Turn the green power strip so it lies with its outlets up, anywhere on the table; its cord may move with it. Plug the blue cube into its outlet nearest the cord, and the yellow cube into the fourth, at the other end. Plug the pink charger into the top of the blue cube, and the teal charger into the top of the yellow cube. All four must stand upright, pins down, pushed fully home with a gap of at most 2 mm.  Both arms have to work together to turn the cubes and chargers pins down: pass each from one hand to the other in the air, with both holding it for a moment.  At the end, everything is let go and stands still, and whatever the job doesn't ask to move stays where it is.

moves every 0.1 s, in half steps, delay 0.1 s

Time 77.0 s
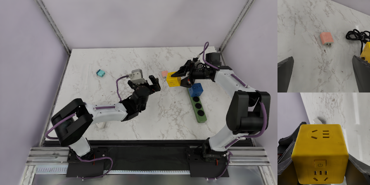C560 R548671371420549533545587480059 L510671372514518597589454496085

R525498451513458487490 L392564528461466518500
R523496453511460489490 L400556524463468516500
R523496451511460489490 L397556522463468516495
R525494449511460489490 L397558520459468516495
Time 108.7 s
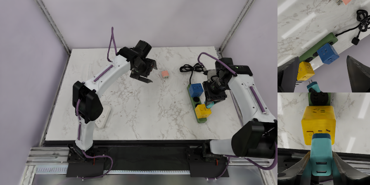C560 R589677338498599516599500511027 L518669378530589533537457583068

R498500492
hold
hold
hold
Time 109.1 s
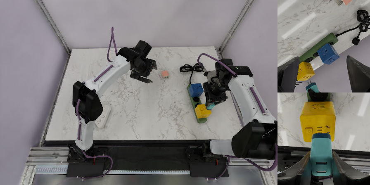C560 R589678336499599515599500510027 L518670378530590533537457583068

hold
R498504504
R498506504
R498512506502498500490
R496516506
R496516508
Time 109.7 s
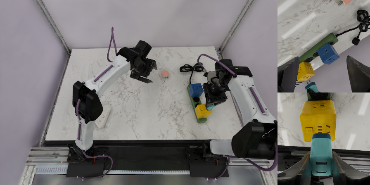C560 R589679336499599513599500510027 L518670378530590533537457583068

R497512510506496500490
R497506514506498500490
R497502514506498500490
R497500514506498500490
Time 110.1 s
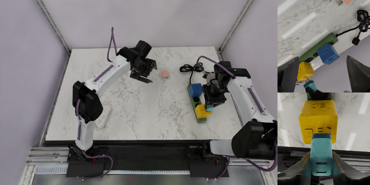C560 R589681335499599513600500510027 L518670378530590533537457583068

R497500512506498500490
R497500512
R497500510
R498500506
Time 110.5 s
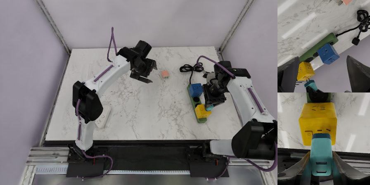C560 R589681336499599515599500510027 L518670378530590533537457583068

R498500504
hold
hold
hold
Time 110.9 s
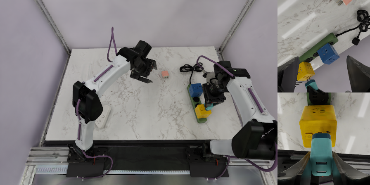C560 R589681337499599516599500510027 L518670378530590533537457583068

hold
R498500498
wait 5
R500502498498500500490
R500506500496500500490
R500508500494500500490
R498512500492500500490
R498516500490500501490
R500520500488500501490
R500520500488500501490
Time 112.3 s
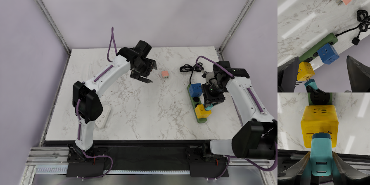C560 R589682337499599514599500511027 L518670378530590533537457583068

R500520498488500501490
R500522498496500500490
R500526496504498500490
R498528492504498500490
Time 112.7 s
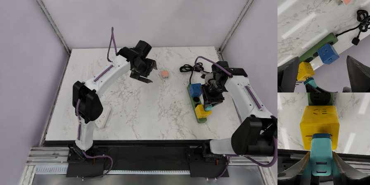C560 R589684336498599512599500511027 L518670378530590533537457583068

R499524490500498500490
R499530488492498502490
R499536484484498501490
R497542478480500501490
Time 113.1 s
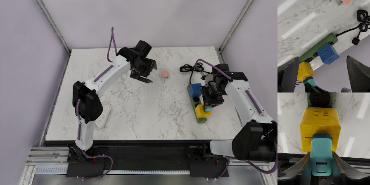C560 R589685336499599516599499511027 L518670378530590533537457583068

R498546474478500503490
R498538474478500503490
R498542470476500503490
R500500500500500500490
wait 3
L500506506506500508500
L497510512513502517500
L503518520522504527500
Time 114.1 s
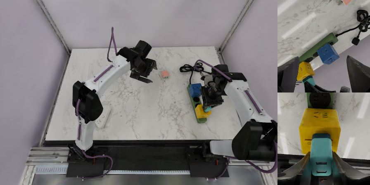C560 R589686336499599516599499512027 L518670378529590533537457582068

L508524529532506536500
R500502498498500500522 L520526533538510542500
R500502496498500500522 L524518537542510542500
R499490488496500500521 L521510545544510543500
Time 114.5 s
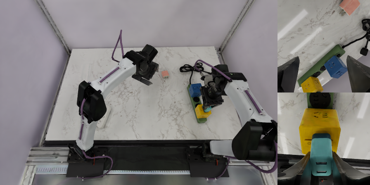C560 R589686336499599516599499512036 L520676379517589541548456576068

R499478482492500502500 L517506547546508543500
R499448478494500500500 L515506547546508543500
R501420480 L517506545548508543500
R502412496504500500500 L519506545548510543500
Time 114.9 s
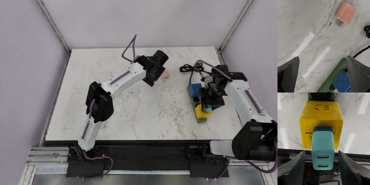C560 R588684334499599512599500512048 L524680382504583555562454564068

R502420502508500500500 L521502547548510543500
R502450498 L521502547548508543500
R500470496 L521500547548506543500
R500480496 L523496545550506543500
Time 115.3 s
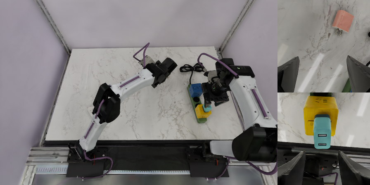C560 R588675334499599514599499512048 L529686386493570571577459549068

R500482500 L525492546550508543500
R500482504 L526488544550508543500
R500482504 L524490543547508545500
R500484506 L524490543545506547500
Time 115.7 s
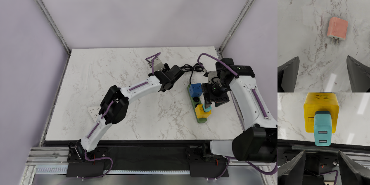C560 R588674333499599514599500512048 L534689389488556582586465537068

R500488502 L523492545543506549500
R500494500 L529488548541506550500
L537474550541508548500
L541458550544506545500
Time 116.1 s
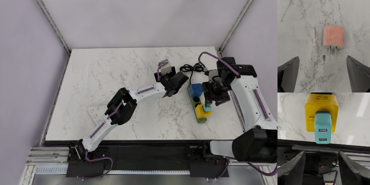C560 R588672334498599515599500512048 L539694394484539591595481525068

L541452548544506541500
L534462538538504532500
L526474530531502524500
L517482521523498515500
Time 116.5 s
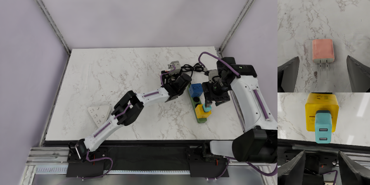C560 R588672334498599515599500513048 L545695400485520597599498516068

L513478517518498507500
L509478511512496501500
L506480504508496498500
L504486502506496496500
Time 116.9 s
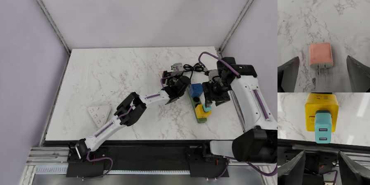C560 R588672334498599515599500512048 L546696402485514598599504515068

L504496502506496496500
L504504500504496496500
L502508500
L502502500
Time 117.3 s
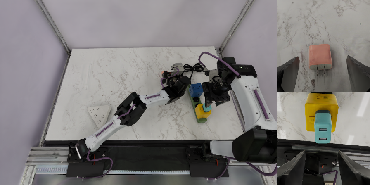C560 R588672334498599515599500512048 L546697402484513598599504515068

L504494500504496496500
L504490500504496496500
L504490500504496496500
L504490500504496496500
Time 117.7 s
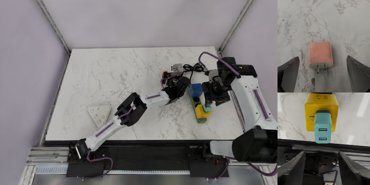C560 R588672334498599515599500512048 L546698402484513598599504516068

L504488500
L502490500
L500494500
hold
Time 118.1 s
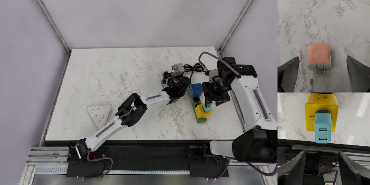C560 R588672334498599515599500512048 L547696402483512598599502517068

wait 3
L498510500
L498516502
L494536506
L488556507498498500500
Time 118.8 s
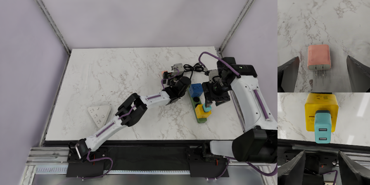C560 R588672334498599515599500512048 L547696403483511598599501517068

L488554505
L487556509
L487546513
L487540517
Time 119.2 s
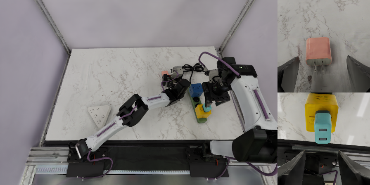C560 R588672334498599516599500512048 L547702402483511598598502517068

L487532523
L486524529
L488514533
L490506533
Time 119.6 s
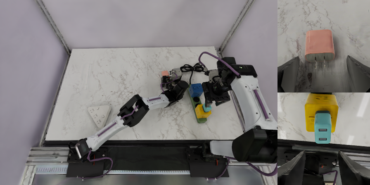C560 R588672334498599516599500512048 L546708404482512598598503518068

L492502528
L495504524
L495508524
L495508520
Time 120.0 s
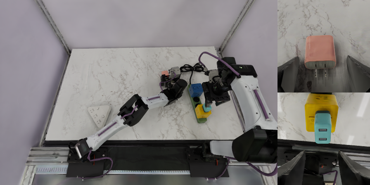C560 R588672334498599516599500512048 L545708406482511598598501518068

L493510518
L493508516
L493504514
L493504512
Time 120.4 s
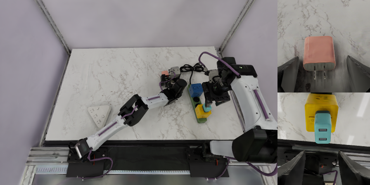C560 R588672334498599516599500512048 L545708407482511598598501518068

L493504512
L493504512
L494504508
L498502504
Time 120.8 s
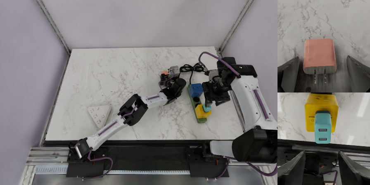C560 R588672334498599516599500512048 L544709409482512598598501518068

hold
L502502496
L502502496
L502502496
L502502496
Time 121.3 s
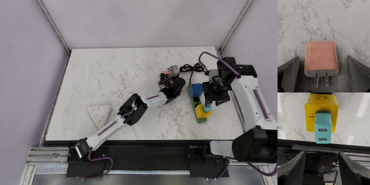C560 R588672334498599516599500512048 L544709409482512598598501518068

L502500496
L502500496
L502500496
hold
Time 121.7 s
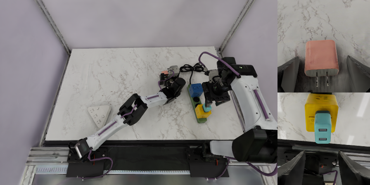C560 R588672334498599516599500512048 L544709409482512598598502517068

hold
L500500500500500502460
L500500500500500502460
L500500500500500502460
L500498500500500500460
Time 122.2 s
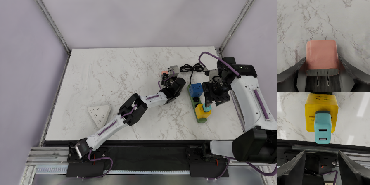C560 R588672334498599516599500512048 L544709409482512598598502517042

L500500500500500500460
L500498500500500500460
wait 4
R483496509502502508500 L500488500
R467492518501504518500 L500476500502500498490
R444482535502506532500 L504448500504504494490
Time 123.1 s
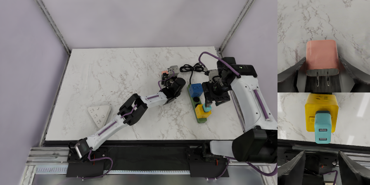C560 R588672334497599516599501512048 L544709409482512598598503517042

R425474548502508542500 L506418500509508488490
R429476542500508540500 L508410500511508487490
R426474540498508542500 L509388490513520481490
R417470541495508544500 L511366485520530471490
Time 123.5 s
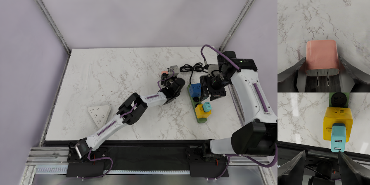C560 R581669341484597519598515509048 L543708408485513598599504515042

R424470538496506540500 L509370482520530471490
R420468537493506544505 L511354481522536465490
R418464535491506548505 L509356475522542463490
R426466530492504542500 L502384472518538471490
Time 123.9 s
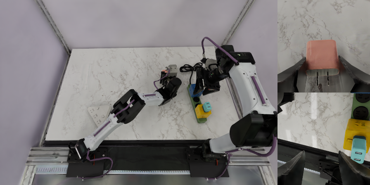C560 R573665348468593520595531505050 L542700404498512599600499502042

R420460533489504543500 L498384472518540471490
R416458531487504547500 L494380474518542469490
R426460526490502541500 L489396475515536475490
R422456528487502547500 L488384471518540471490
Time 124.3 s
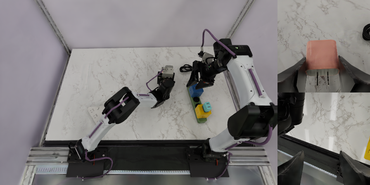C560 R563659355451585520587550502052 L540693397519512598598494482043

R416448529485500551500 L490372465520546467490
R408436537483500557500 L483374451518554469490
R404432539480498561500 L481364449518556465490
R406430531476498561500 L483356447520558463490
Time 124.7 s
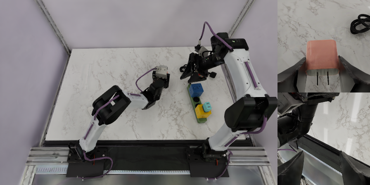C560 R554653362435574518575567499052 L536685391539509592592488462043

R410428527474496563500 L485360441518560461490
R414428525475496559500 L486368435518562461490
R418430527475496557500 L484374431516562463490
R419450523479496547505 L482376427516564463490
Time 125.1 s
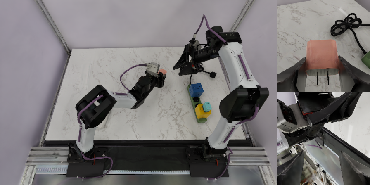C560 R545646368421559513559580494052 L532675385558503582580481444043

R419468521486496537505 L480376423516564465490
R429486508491494525507 L480376423516562465490
R444500501491494518500 L480384425516558467490
R460508494489494513500 L484398433514550473490
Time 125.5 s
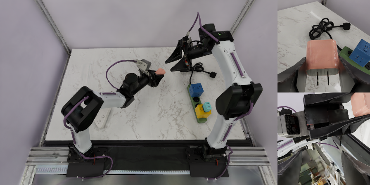C560 R535641371413549510548587491059 L528664379576494565561473426043

R474506495491496510500 L483412439513542477490
R480502495493496510500 L483424447513534479490
R482498493495496510500 L481432451511530481490
R484498491496494508500 L480436459511524483490
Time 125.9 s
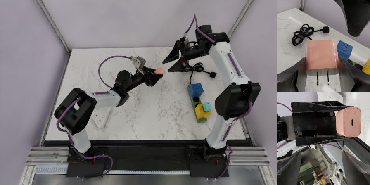C560 R533643371413548510547588489060 L527656373585487551546471416043

R485498489496494508500 L480438463511520483490
R485494489496494508500 L482440467511516485490
R486496491496494508500 L480442473511512485490
R490498493496496506500 L477446477511510487490
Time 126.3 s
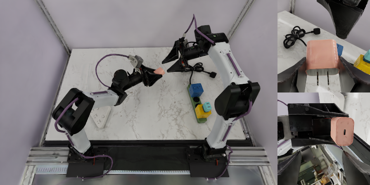C560 R532642371412546508545588489060 L526653371588484544538470413043

R496502498 L473446482511508487490
R500506500 L475448483511506487490
R500506502 L479452481511506487490
R502506502 L485456481511504489490
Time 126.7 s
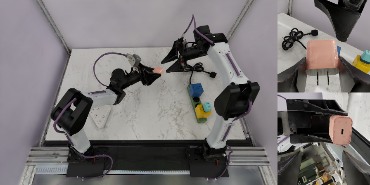C560 R531642370411544506543589489060 L524651371589482542536470412043

R502506502 L485460481511504489490
R502504502 L485462483509502490490
L485462483509502490490
L487464485509502490490
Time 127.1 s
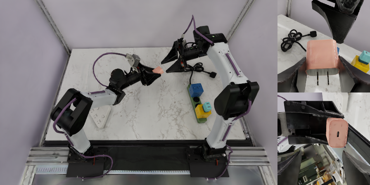C560 R531642370411544506543589488060 L523650369589480541534470411043

L490472491508502492490
L496488496
hold
L502510502
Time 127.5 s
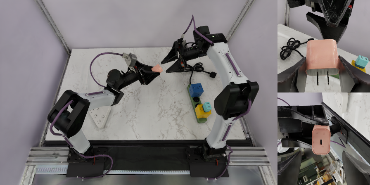C560 R531642370411544506543589488060 L522645368588474539532473409043

L502510502
L502510504
L502510502
L502510502
L502508502
L502508502
L502508502
L502508502
L502508502
L502508502
L502508502
L502506502
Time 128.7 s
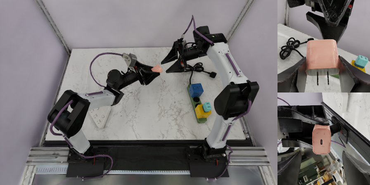C560 R531642370411544506544589488060 L522645368589475539532473409043

L502506502
L502504500
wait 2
R498500502
R498500502500502500500
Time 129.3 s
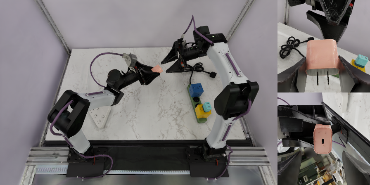C560 R531642370411544506544589488060 L522645368589475539532472409043

R494502502500504500500
R494504504
R486506503502506498500
R478502503504504498500
